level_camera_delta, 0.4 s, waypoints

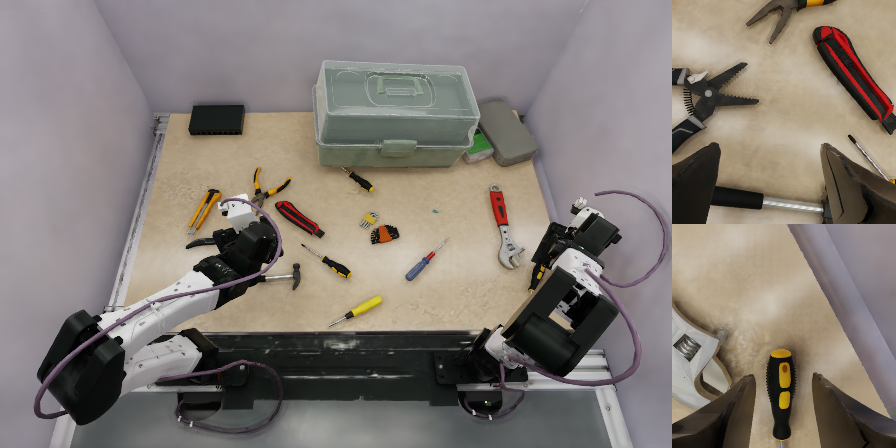R 520 904 404, 32 77 55, 87 -2 -49, 40. L -189 864 429, -16 55 82, 96 -13 27, 75. Camera 972, 0 88 48, 100 0 0

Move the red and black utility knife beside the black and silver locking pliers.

R454411492485466502505 L553507579484454497487
